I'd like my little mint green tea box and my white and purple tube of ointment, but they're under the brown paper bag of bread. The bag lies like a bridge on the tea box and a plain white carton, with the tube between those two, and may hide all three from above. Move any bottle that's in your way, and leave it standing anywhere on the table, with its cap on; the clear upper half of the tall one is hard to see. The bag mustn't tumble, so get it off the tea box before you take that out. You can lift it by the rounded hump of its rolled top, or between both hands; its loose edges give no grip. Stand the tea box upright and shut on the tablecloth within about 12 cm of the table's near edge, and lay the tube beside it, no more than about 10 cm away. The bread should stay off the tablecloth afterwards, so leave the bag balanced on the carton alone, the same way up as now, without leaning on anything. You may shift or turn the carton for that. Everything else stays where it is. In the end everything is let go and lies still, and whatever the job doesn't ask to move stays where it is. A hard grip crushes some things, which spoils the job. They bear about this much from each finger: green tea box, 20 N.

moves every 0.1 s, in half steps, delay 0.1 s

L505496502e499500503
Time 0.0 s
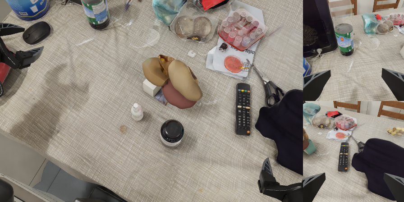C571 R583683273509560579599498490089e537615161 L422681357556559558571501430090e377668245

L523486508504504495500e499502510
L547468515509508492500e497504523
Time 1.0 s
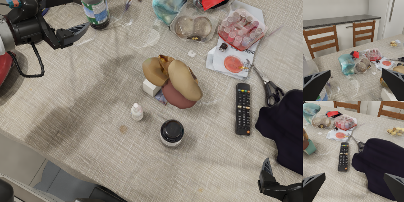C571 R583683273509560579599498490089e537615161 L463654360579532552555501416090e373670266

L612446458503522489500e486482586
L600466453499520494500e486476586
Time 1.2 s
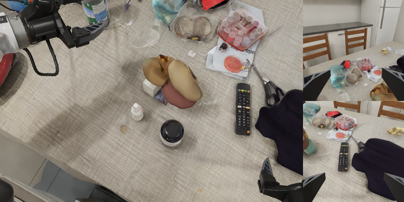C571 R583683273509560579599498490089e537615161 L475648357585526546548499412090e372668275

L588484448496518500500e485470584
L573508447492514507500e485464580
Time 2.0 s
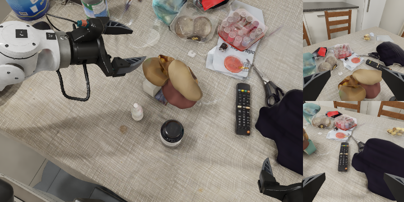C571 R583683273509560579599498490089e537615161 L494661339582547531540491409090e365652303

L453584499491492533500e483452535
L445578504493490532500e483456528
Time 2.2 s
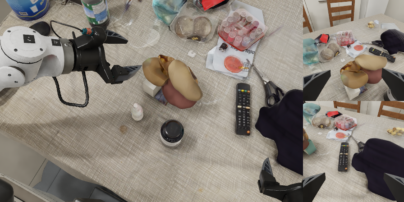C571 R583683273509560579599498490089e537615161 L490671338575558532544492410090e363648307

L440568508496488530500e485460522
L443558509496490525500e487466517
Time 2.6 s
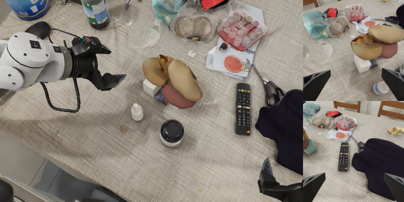C571 R583683273509560579599498490089e537615161 L478684339560573534551498414090e360640311

L477518504499496510500e496488505
L490506503e499494503
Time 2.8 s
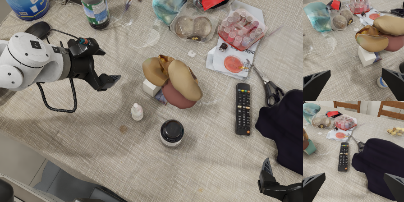C571 R583683273509560579599498490089e537615161 L475687339555576534553499415090e360639311

hold
hold
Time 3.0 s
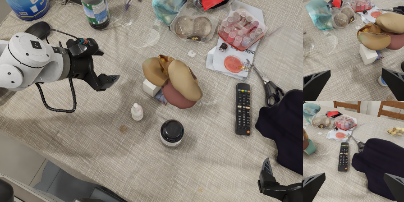C571 R583683273509560579599498490089e537615161 L474687340554577534554500416090e360638312

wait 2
R483502519497488499500
R467504539494476497500
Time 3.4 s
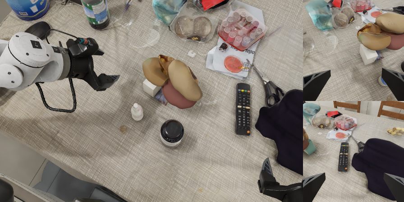C571 R582683274508561579600498491089e538615161 L474687340554577534554500416090e360638312

R449508561488464495500
R437512572485456494500
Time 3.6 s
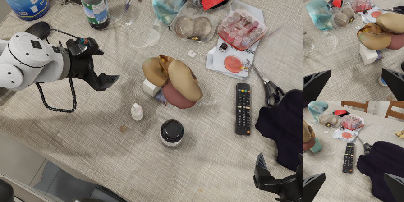C571 R578684279501563578600497502089e542614165 L474687340554577534554500416090e360638312

R432510580485454494500
R432512580485454494500
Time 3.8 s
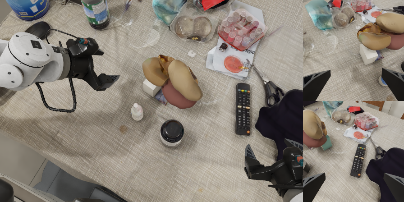C571 R572685286490567574598496518089e548612172 L474688340554577534554500416090e360638312

R432510580487452493500
R432510580487452493500
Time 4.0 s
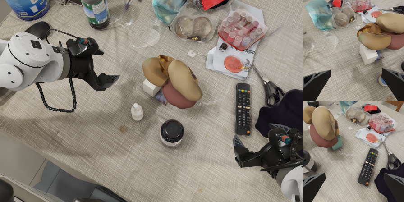C571 R566686292482570569595495530089e554610179 L474688340554577534554500416090e360638312

R432510580485452494500
R432510580485452494500
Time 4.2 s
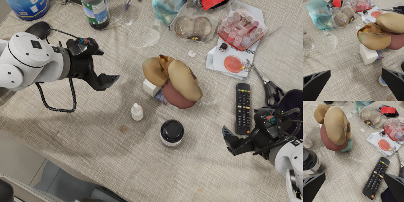C571 R557687302469574560586495550089e560606194 L474688340554577534554500416090e360638312

R436512578485454494500
R436512578487454493500
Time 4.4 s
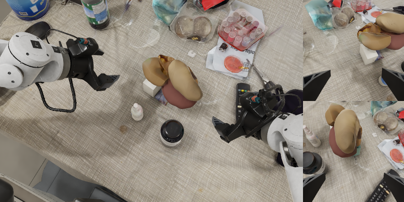C571 R551688310461578549576497565089e564604208 L474688340554577534554500416090e360638312

R449508563490464494500
R462506547493474495500
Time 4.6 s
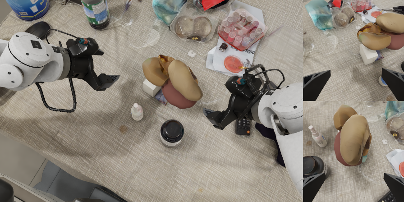C571 R544689317456580539565499576089e564602221 L474688340554577534554500416090e360638312

R482504524496486498500
R494502510
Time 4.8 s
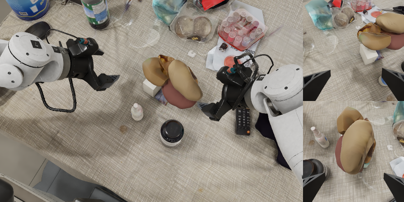C571 R541689321454582535560500580089e564601228 L474688340554577534554500416090e360638312

hold
hold
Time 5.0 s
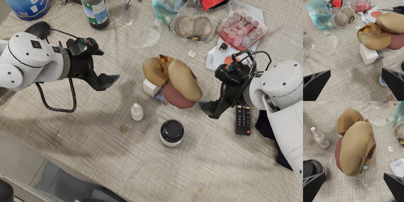C571 R541690322454582533558500581089e563601230 L474688340554577534554500416090e360638312

hold
R487524510500502500500
R477548520
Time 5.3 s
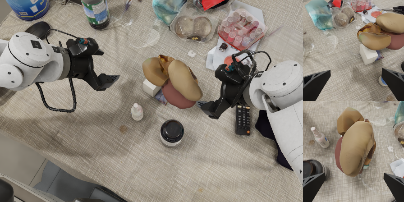C571 R540690322454582534559500581089e563602231 L474688340554577534554500416090e360638312

R470554519
R472548520
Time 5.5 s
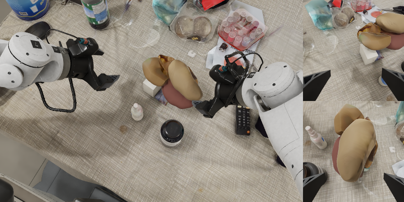C571 R538696324454582534559500581089e562604234 L474688340554577534554500416090e360638312

R478534515
R484524509
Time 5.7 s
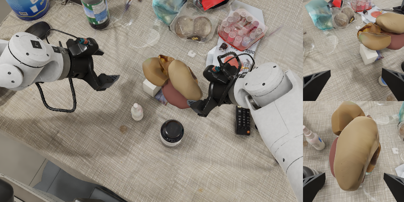C571 R535700326454582534559500581089e562606237 L474688340554577534554500416090e360638312

R494510506500502500460
R498502504500502500460
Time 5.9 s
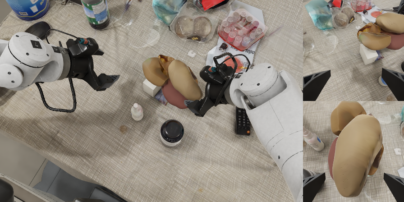C571 R534702327454582534559500581082e561607238 L474688340554577534554500416090e360638312

R499500503501500502460
R501500502501500502460
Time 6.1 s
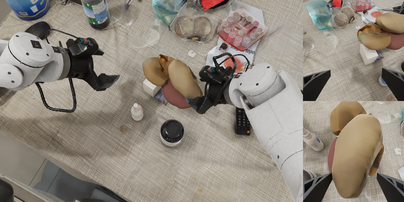C571 R534702327454582534560500580068e561607238 L474688340554577534554500416090e360638312

R500500500500500500460
R500500500500500500460
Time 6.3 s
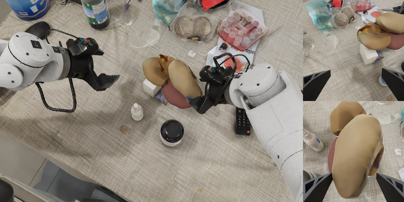C571 R534702327454582534559500581066e561607238 L474688340554577534554500416090e360638312

R500498500500500500460
R500486500
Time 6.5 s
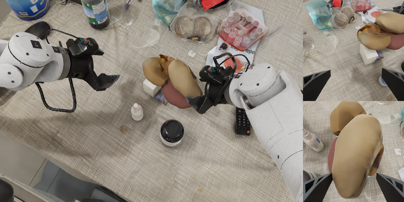C571 R534702327454582534559500580066e561607238 L474688340554577534554500416090e360638312

R500474500
R501452502
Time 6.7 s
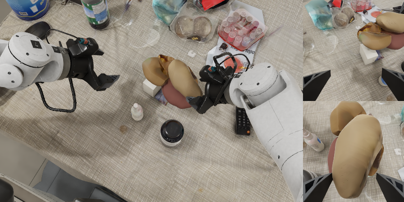C571 R534701327454582534559500580066e561606238 L474688340554577534554500416090e360638312

R499436503
R498454505
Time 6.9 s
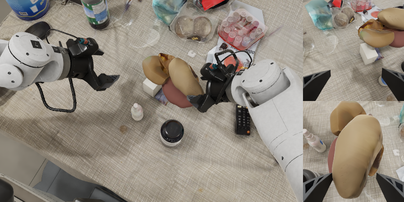C571 R534696327454582533559501580066e562604237 L474688340554577534554500416090e360638312

R499482503
hold
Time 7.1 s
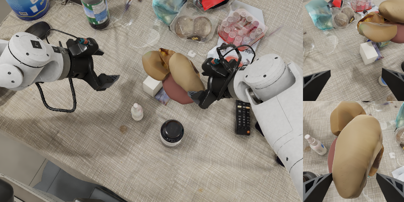C571 R534692327454582534559500580066e562603235 L474688340554577534554500416090e360638312

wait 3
R516498500500504500490 L523512517498498501500
R532498500500508500490 L546522533498494504500
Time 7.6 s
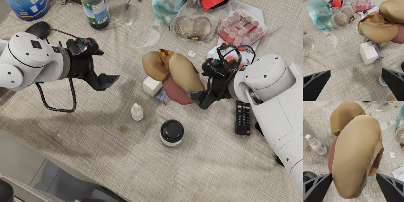C571 R534692327454582534560500580066e562603235 L475688340554577534554500416090e361639312

R556498501500512500490 L575528547496490505494
R567498501500512500490 L591530555495490503494e607526543
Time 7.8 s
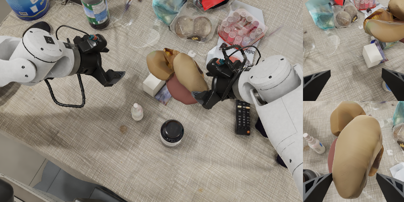C571 R538692327455582535562500578066e562603234 L479691345550579535557501418089e368643314

R576500501500514500490 L600534551493488504500e617512544
R577500498500516500490 L599532554495488507500
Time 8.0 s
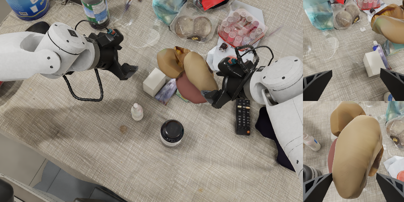C571 R545692327456582537565500576066e563603233 L488696350547581535560499420085e379646318

R580500499500518500490 L608534520494488506500
R578500500500516500490 L609540489492486507500
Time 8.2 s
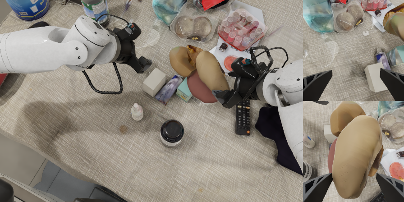C571 R553691327459582540570500572066e563603233 L498700356543583536565500424084e391647320

R578500500500516500490 L603544446491488505500e619510490
R578498500500516500490 L591538426492490507500e605508482
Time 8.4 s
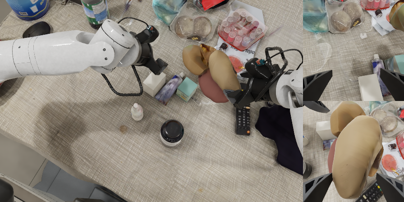C571 R561691327461582542574501568066e563604233 L508705354539585536569500428084e404649320

R570498502500514500490 L580536418495492507494
R564498503502512499490 L578534415493490504494
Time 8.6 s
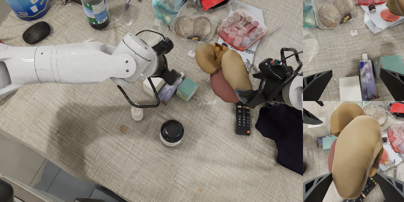C571 R569691327463582544577501564066e563605233 L516709347534587536572500431083e414650318

R549498502502510499490 L562532423493494504495
R539500501500508500490 L550526437496496505500
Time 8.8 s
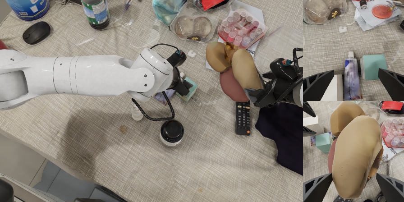C571 R575691327465582546580500560066e562605234 L523712339532588535574500433079e423652314

R520500503 L525512467
R506500503 L510504485
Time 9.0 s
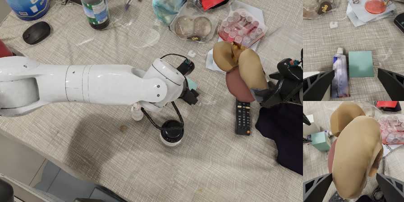C571 R578691326466582546581501558066e562606235 L527714334530589535575500434077e428652311

hold
hold
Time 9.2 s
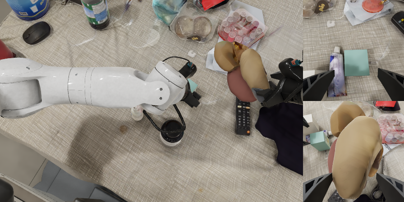C571 R578691327466582546581500558066e562606235 L527714333530589535575501434077e429652310

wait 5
L504510502499498498500
L507522505
L507528508498496501500
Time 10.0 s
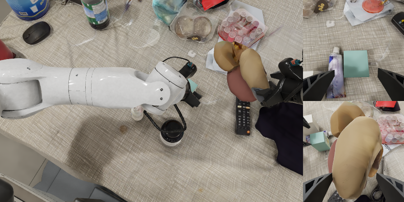C571 R578691327466582546581500558066e562606235 L528716334530589535576500435077e429652310

L507528508
L508522507501498502500
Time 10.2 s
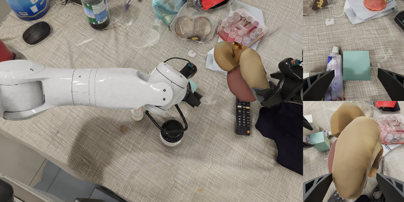C571 R578691327466582546581500558066e562606235 L528718334530589534577499436077e430652309

L507522508
L509522508
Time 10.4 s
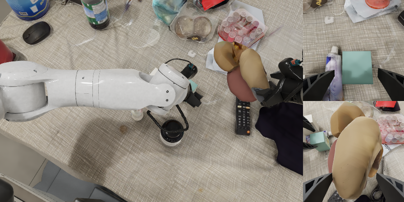C571 R578691327466582546581500558066e562606235 L529722335529589535577500436077e432652308

L507524512
L509520511
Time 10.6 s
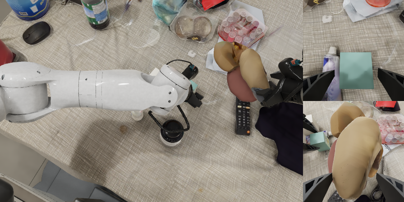C571 R578691327466582546581500558066e562606235 L530724336529589535577500436077e433652307

L508518509
L508518509
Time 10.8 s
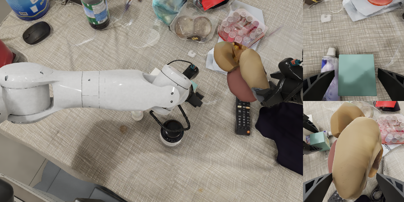C571 R578691327466582546581500558066e562606235 L531727337529589535577500436077e435652307

L504510507500500500495
L502502503500500500495
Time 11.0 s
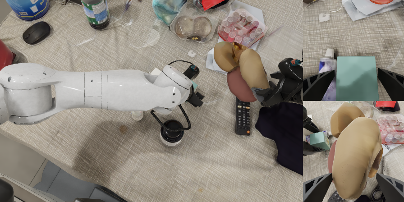C571 R578691327466582546581500558066e562606235 L531728337529589535577500436076e436651306

L501498502502500499491
L501498502502500499491
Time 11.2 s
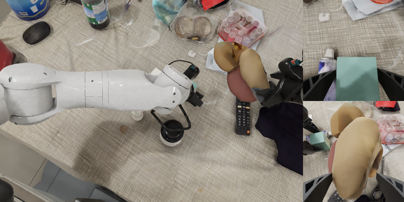C571 R578691327466582546581500558066e562606235 L532729338529589535577500437072e436651306

L500498500500500500491
L498500501500500500491
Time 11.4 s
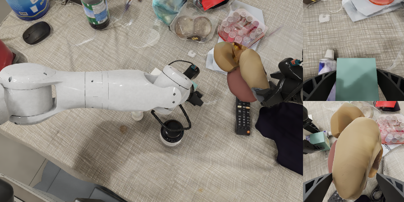C571 R578691327466582546581500558066e562606235 L532728338529589535577500437065e436651306

L500500500500500500491
L500498500500500500491
